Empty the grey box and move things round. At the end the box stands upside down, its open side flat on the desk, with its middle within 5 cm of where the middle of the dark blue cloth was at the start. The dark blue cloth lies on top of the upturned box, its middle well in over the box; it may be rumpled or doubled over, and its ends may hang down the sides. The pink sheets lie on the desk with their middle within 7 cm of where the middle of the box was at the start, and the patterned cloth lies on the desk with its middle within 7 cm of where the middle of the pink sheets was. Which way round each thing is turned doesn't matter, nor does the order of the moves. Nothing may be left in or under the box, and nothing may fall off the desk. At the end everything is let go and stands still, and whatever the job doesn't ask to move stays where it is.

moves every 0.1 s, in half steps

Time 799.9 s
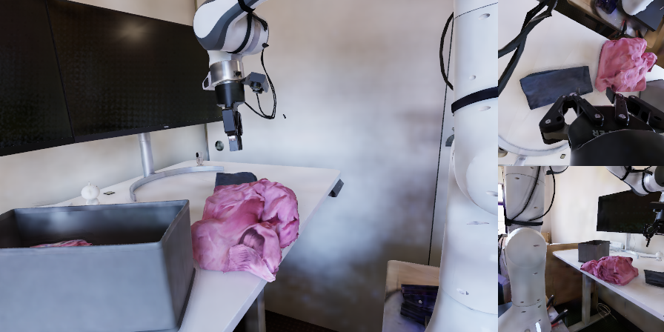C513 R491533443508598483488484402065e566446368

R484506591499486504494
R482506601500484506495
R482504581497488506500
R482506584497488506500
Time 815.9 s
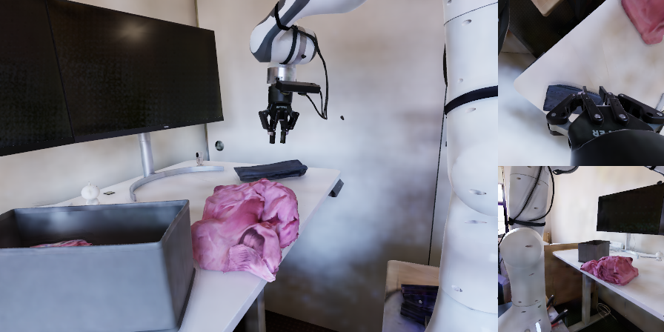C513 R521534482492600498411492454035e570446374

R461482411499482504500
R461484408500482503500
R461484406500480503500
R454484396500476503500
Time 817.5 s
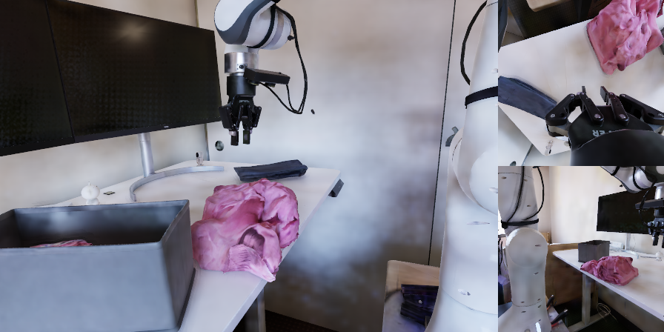C513 R493528444494600497433494426040e578442360

R472500417500482500500
R470500414500480500500
R468500413500478500500
R462498404500476500500
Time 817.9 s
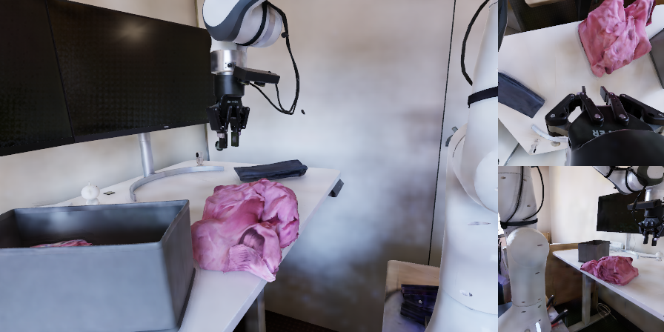C513 R486528434495600497440494420040e579441358

R474498418500480500500
R472498417500480500505
R472500414500480500505
R465500407501476499500
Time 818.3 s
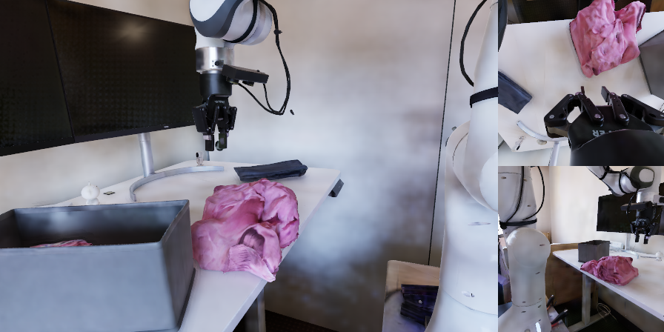C513 R479528424495600497447495415045e578441357

R477500421501480499500
R474500418501480499500
R471498418501480499500
R465498410501476499500
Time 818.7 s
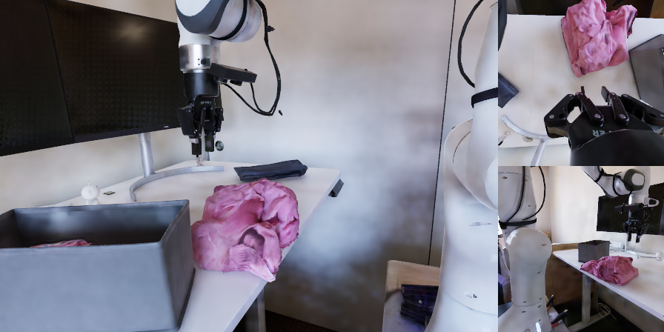C513 R473528416496600497454496411045e577441356

R474498427500480500500
R470498425501480499500
R467496425501480499500
R455496417501476499500
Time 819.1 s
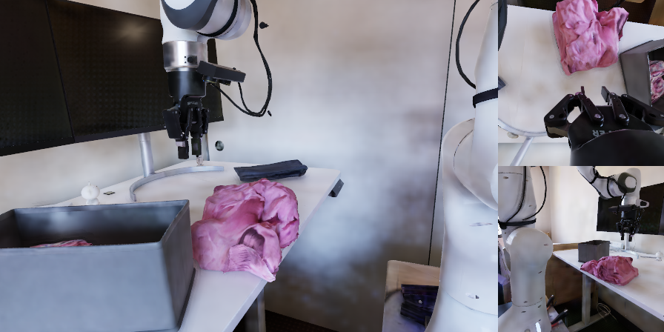C513 R468527406496600498462496408045e577441355

R466496432501480499500
R460498432500480497505
R457500430500480497505
R450500423501476496500
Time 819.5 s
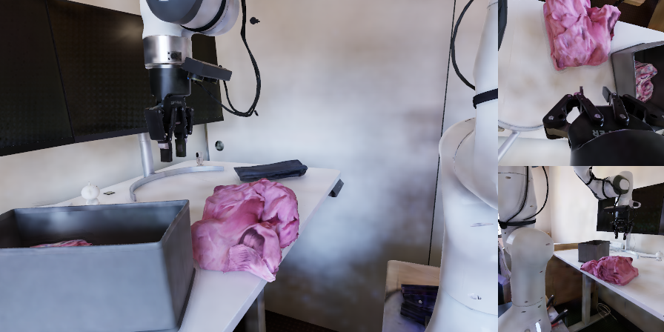C513 R461527395496600498471497404050e574442354

R460502435501480496500
R460502432500478494500
R457500430500478494500
R453498420500476494500
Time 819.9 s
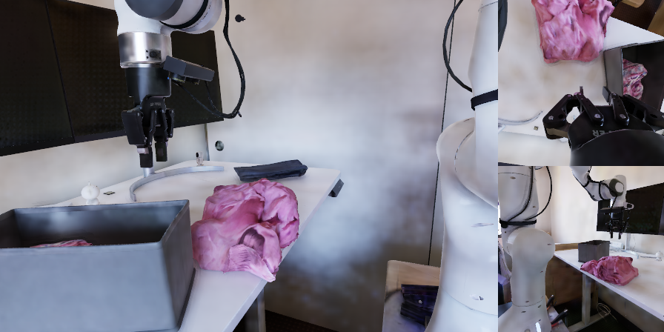C513 R454527385496600499480498402050e570442353

R463498435500480494500
R463498432500478494500
R458498431500476494500
R456498425500474494500
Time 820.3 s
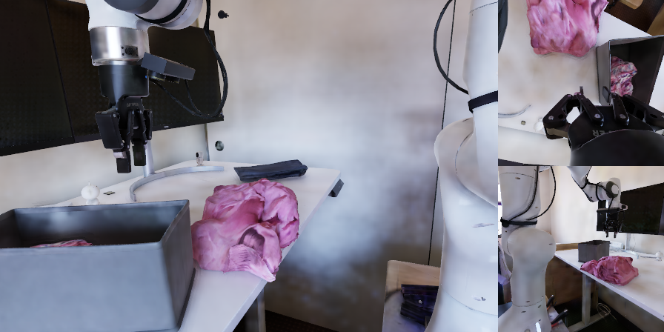C513 R448527377497600499487498401050e566443353

R463498435500478494500
R467500442500478494505
R473500451500480494505
R477498455500482494500
